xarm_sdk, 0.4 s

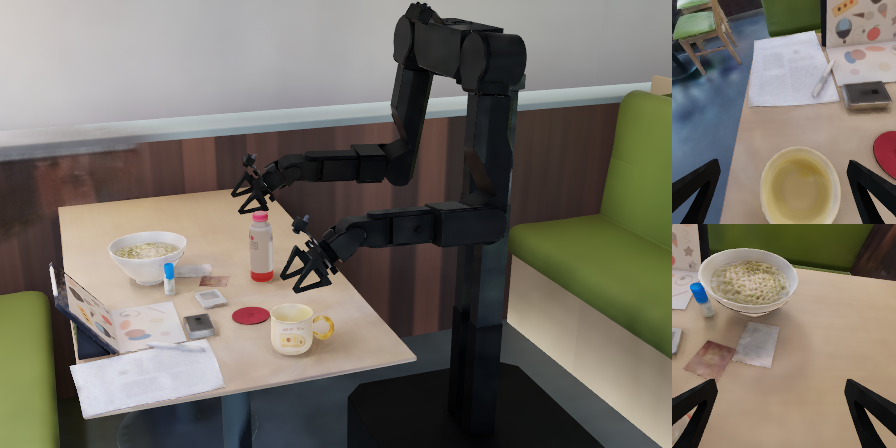R 613 -270 177, 85 -9 -52, -1 -99 16, 99. L 609 268 166, 83 8 -55, 2 -99 -12, 99. Base. Camera 1014 1808 879, -29 -89 -34, -95 31 0
right.set_servo_cartesian([613.0, -270.2, 177.4, 162.9, -57.0, 13.9])
right.set_gripper_position(844)
left.set_servo_cartesian([608.7, 267.6, 166.1, -167.5, -56.0, -9.6])
left.set_gripper_position(842)
base.move(0.0, 0.0, 0.0)

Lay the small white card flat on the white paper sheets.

base.move(18.7, -8.9, 0.0)
